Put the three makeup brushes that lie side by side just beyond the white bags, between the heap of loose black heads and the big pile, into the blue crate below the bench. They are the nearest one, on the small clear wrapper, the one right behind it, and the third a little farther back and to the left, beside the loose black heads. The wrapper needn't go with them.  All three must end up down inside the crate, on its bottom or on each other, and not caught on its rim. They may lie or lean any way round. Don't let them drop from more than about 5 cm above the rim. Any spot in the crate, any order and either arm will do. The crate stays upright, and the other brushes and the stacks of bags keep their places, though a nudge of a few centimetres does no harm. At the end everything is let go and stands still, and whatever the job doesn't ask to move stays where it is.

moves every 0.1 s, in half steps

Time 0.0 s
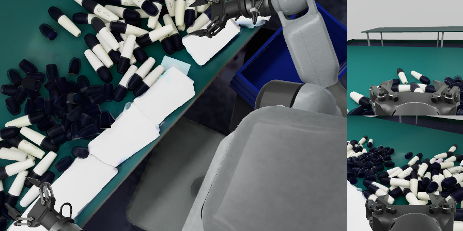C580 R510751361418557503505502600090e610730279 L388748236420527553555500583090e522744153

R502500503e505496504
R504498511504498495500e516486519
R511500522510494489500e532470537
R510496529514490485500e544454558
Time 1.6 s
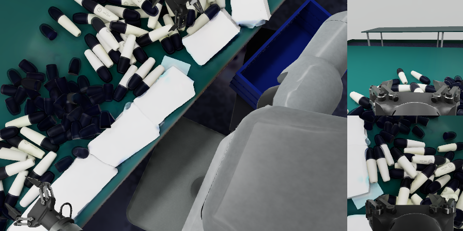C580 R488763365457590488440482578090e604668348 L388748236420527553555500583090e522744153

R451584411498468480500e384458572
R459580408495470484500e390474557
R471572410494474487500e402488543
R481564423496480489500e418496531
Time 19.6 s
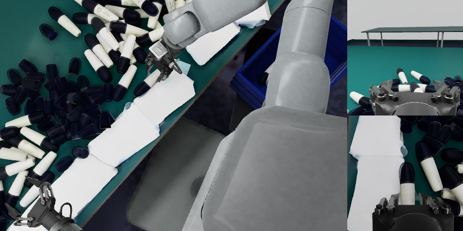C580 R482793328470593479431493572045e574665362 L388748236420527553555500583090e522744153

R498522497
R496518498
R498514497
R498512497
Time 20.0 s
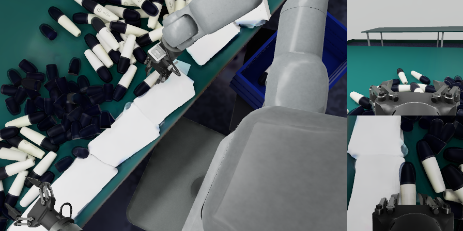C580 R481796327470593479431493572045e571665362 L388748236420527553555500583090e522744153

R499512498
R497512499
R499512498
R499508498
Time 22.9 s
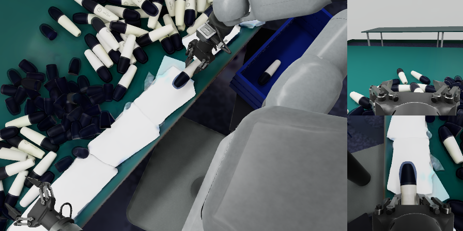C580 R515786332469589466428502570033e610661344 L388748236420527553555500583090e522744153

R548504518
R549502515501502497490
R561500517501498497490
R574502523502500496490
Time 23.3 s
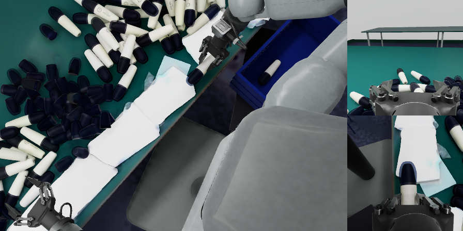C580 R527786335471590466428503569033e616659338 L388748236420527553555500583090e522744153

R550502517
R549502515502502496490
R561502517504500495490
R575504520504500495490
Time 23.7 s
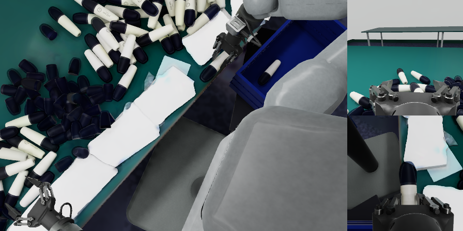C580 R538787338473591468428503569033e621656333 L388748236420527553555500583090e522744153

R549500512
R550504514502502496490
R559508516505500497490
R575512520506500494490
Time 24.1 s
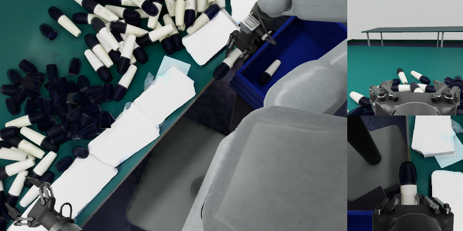C580 R550788341476592470427503568033e625654328 L388748236420527553555500583090e522744153

R551508511
R549514512502502496490
R558522514502500496490
R571528518503500493490
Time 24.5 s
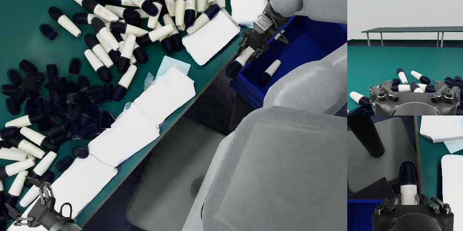C580 R561791344478594472427503568033e627652325 L388748236420527553555500583090e522744153

R547518512
R543524509502500496490
R552534513505500497490
R564540513504500495490
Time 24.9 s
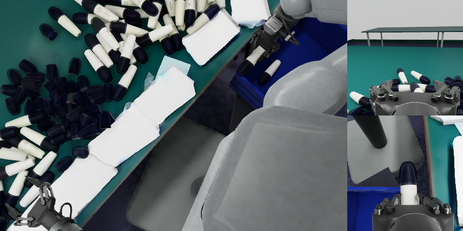C580 R572797346481595475427504568033e627652325 L388748236420527553555500583090e522744153

R540524509
R534528510502500496490
R539540514505498497490
R549548512504498495490
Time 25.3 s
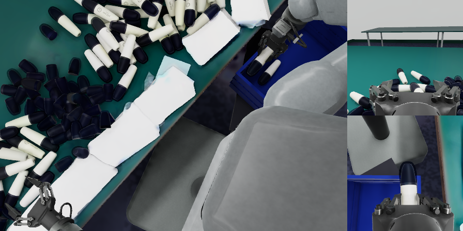C580 R581804348484596477427504568033e626653327 L388748236420527553555500583090e522744153

R533532508
R528534509502498496490
R533548513
R542554512502498496490
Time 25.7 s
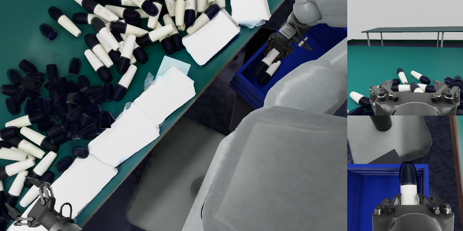C580 R589813350487597479426505567033e624657330 L388748236420527553555500583090e522744153

R528536511
R523538507503498498490
R530550510505498497490
R537556511
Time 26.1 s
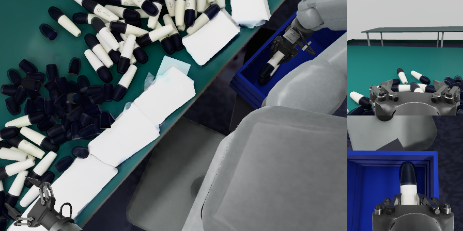C580 R597822351489598481426505567033e622661333 L388748236420527553555500583090e522744153

R521540511503500498490
R513532511
R512532509
R515530510
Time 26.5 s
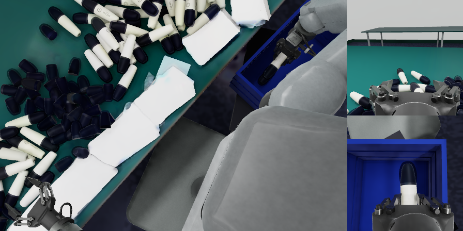C580 R602829353490598482426505567033e620667334 L388748236420527553555500583090e522744153

R508526509
R502520508
R501516506
R502514503
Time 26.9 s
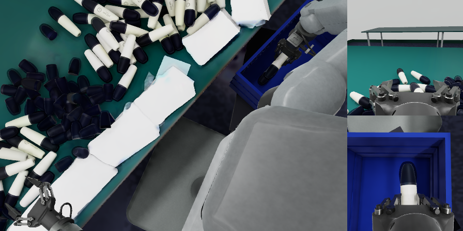C580 R603832354490598482426505567033e620671334 L388748236420527553555500583090e522744153

R502512503
R499510503
R499510503
R501510502
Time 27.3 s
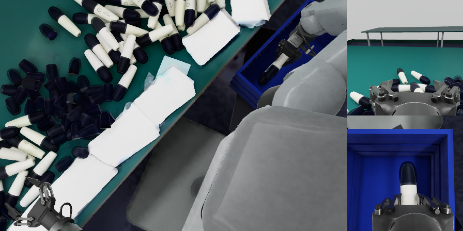C580 R605835354490598482426505567033e620673334 L388748236420527553555500583090e522744153

R501508502
R497504502
R497502502
R497500502
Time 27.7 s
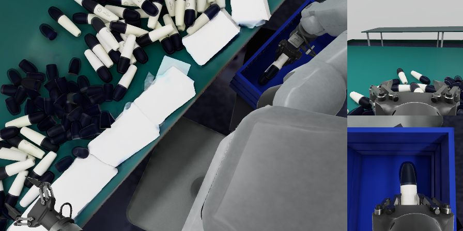C580 R605835354490598482426505567033e620674333 L388748236420527553555500583090e522744153

hold
R496500500
R496500500
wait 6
R500498500500500500514
R500496500500500500514
R503494498499500498512
R504490500
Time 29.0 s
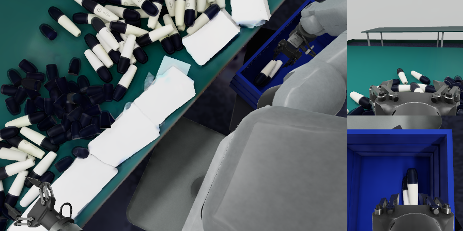C580 R604834354490598482426505567045e620672334 L388748236420527553555500583090e522744153

R479452496
R454416490
R440404482495494503500
R443404478492494507500
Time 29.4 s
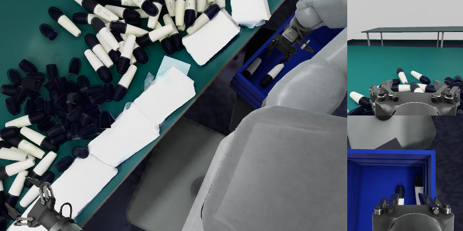C580 R593819353488597480425504566046e620660334 L388748236420527553555500583090e522744153

R440408482493494509500
R435412481495496508500
R424418483495496508500
R419422481493496509500
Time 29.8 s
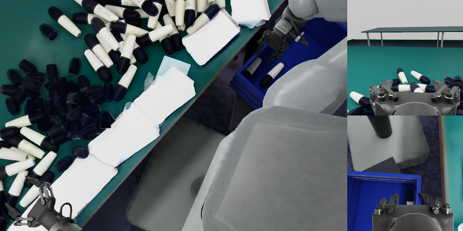C580 R578802349483595475423502563046e624651329 L388748236420527553555500583090e522744153

R413430483495496510500
R408438483495494510500
R417456482493496509500
R428470485495496508500
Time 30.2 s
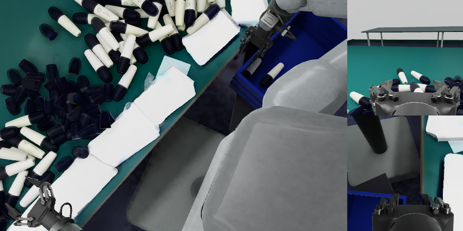C580 R561791345477593470421500561046e624649328 L388748236420527553555500583090e522744153

R432478485494496506500
R450484490498498504500
R448492491498496504500
R438494486496496505500
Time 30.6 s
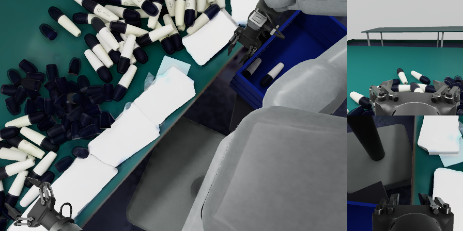C580 R550788343475591468420499560046e622651331 L388748236420527553555500583090e522744153

R422494484495496508500
R448496487497496507500
R449498489496496505500
R438498486496498505500
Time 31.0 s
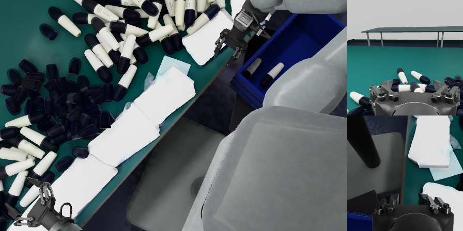C580 R538787341471589465419497559046e618654336 L388748236420527553555500583090e522744153

R425498484497496507500
R450498486496496505500
R450500486498496504500
R438500486499496503500
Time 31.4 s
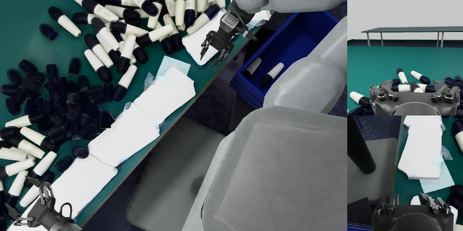C580 R526787338469588463419495558046e613657341 L388748236420527553555500583090e522744153

R424498483499496505500
R447498485499496505500
R451500485
R440500485501498502500
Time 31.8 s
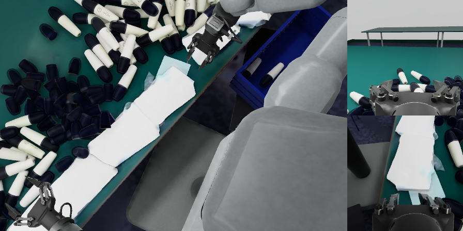C580 R514786336467587463418493557046e607659346 L388748236420527553555500583090e522744153

R423496481503494505500
R449498484
R448498483
R437498484501498502500
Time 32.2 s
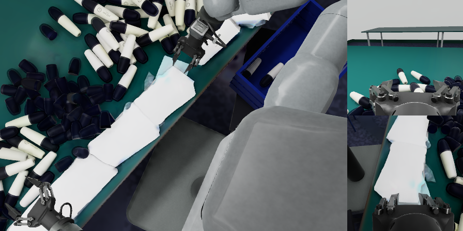C580 R503786333466587464417491556046e600661351 L388748236420527553555500583090e522744153

R424496483503494505500
R448498487
R448500487503496501500
R437500489505498501500
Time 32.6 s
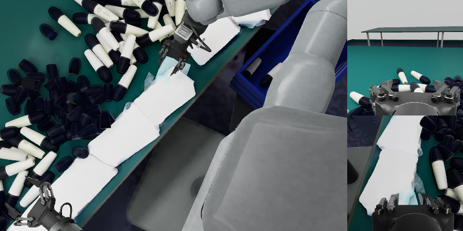C580 R491786331465587465417488554046e591663356 L388748236420527553555500583090e522744153

R424496483508496502500
R450498483504496500500
R446498481506496499500
R438504486512498497500
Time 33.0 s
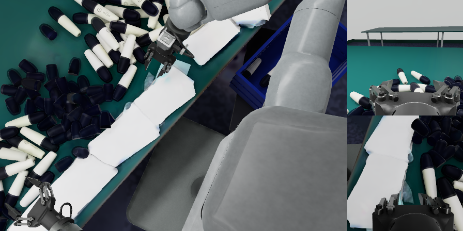C580 R479786330466589470416486553046e580664360 L388748236420527553555500583090e522744153

R425500480512494497500
R447500478508494498500
R454500486506496499500
R462504490507500496500
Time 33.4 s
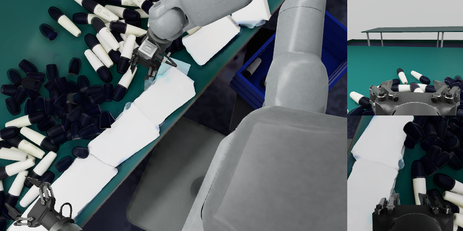C580 R469786327469592476415484550046e568666363 L388748236420527553555500583090e522744153

R459502490506500499500
R468502489504498500500
R477504493
R480504494503498498500
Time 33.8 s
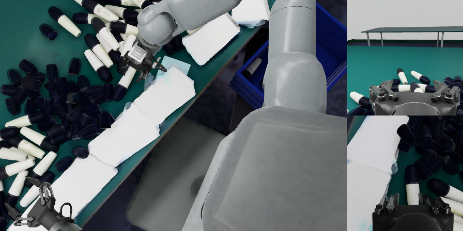C580 R463786326469593478415483549046e561666364 L388748236420527553555500583090e522744153

R484504496
R485502495502500499500
R487502498
R489502497503500498500
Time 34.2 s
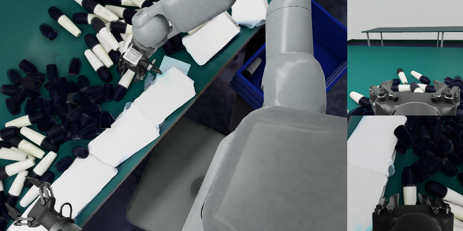C580 R461787326470593480415483549046e558667364 L388748236420527553555500583090e522744153

R489504497
R490502495
R495500499
hold
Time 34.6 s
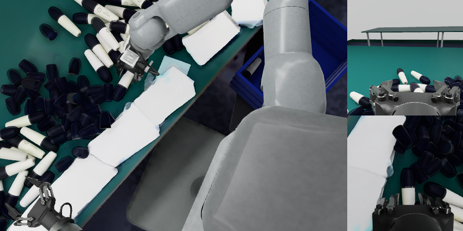C580 R460787325470594481414483549046e555667364 L388748236420527553555500583090e522744153

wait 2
R495520499509502495500
R489536497517504490500
R493528485509500492500
R495526484
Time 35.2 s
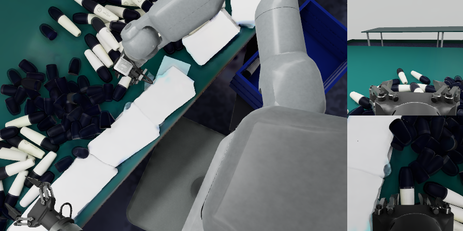C580 R457791325474596488415483549046e548668363 L388748236420527553555500583090e522744153

R498530497
R500530496e473500498
R500524493e475494497
R496516498
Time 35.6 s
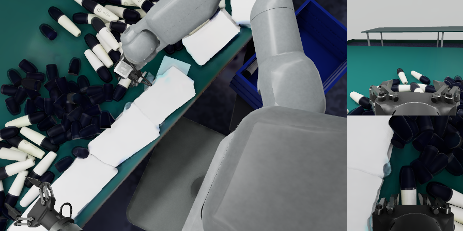C580 R457796325474596488415483549046e544669363 L388748236420527553555500583090e522744153

R496512498
R499512498
R502516496
R500516496
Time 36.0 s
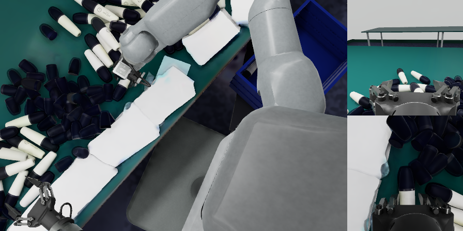C580 R456798325474596489415483549046e542669363 L388748236420527553555500583090e522744153

R501514495e480492498
R502510496e483490499
hold
hold
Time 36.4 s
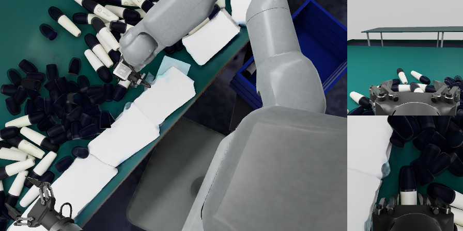C580 R456799324475596488415483549046e540668362 L388748236420527553555500583090e522744153

hold
hold
R499500498500500500460
R499500498500500500460
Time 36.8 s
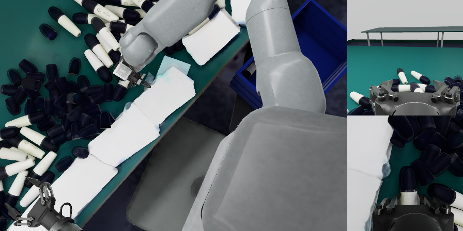C580 R456799324475596488415483549035e540668362 L388748236420527553555500583090e522744153

R500500500500500500466
R500500500500500500466
R500500500500500500466
R526462493498500501490
R553424484495500503490
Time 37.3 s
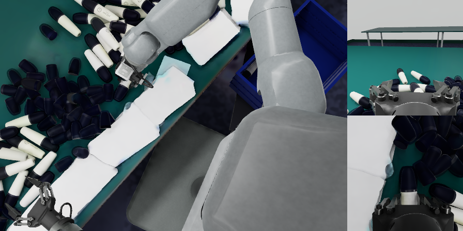C580 R459795322474596487414483549035e545667363 L388748236420527553555500583090e522744153

R580420489481502507490
R592434501473506509490
R592466522476510507490
R582488523478508506490
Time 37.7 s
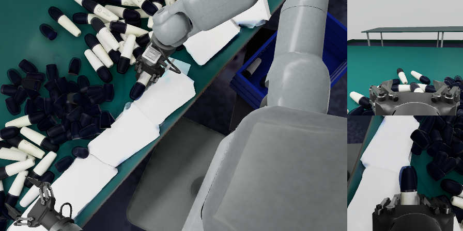C580 R476784321469590471415487552035e572663362 L388748236420527553555500583090e522744153

R580498524479506503490
R552500520488506503490
R551504523495506499490
R565504515495504499490
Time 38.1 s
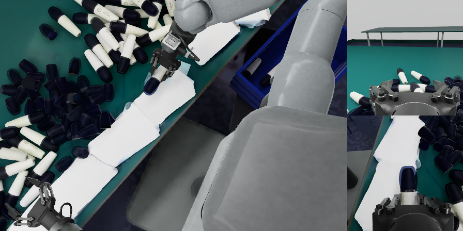C580 R487784325466587464417490554035e587663358 L388748236420527553555500583090e522744153

R577506519495506499490
R556506511495504499490
R554504512496504498490
R565504515498502497490
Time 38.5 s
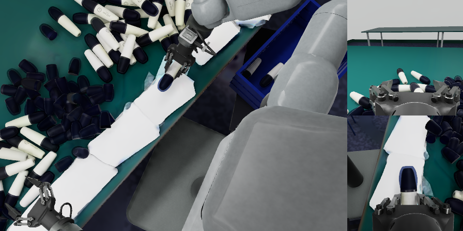C580 R499784327467586462417492556035e598663352 L388748236420527553555500583090e522744153

R576506517497504495490
R551504511498504497490
R552504513498504497490
R565502515498504497490
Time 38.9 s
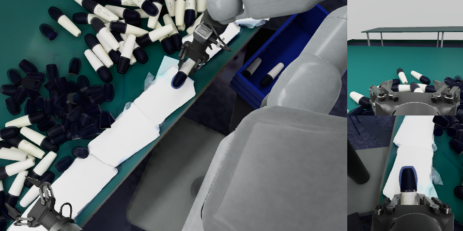C580 R510785330468586461418495557035e607663347 L388748236420527553555500583090e522744153

R578506521500506496490
R555504514
R554504512500504496490
R565504515501502495490
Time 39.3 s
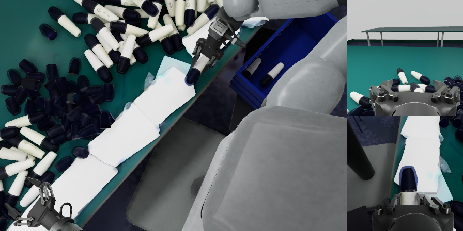C580 R521785332469587462418496558035e614662340 L388748236420527553555500583090e522744153

R579506518503504493490
R554504512501504495490e533498466
R554502512503504493490
R561502517504504495490
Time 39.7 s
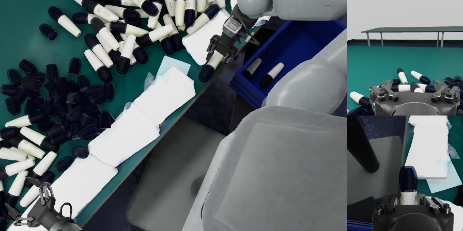C580 R533786336472589465419498559035e621661334 L388748236420527553555500583090e522744153

R575502516504504495490
R554504512503504493490
R554508512503504493490
R565510515504502495490
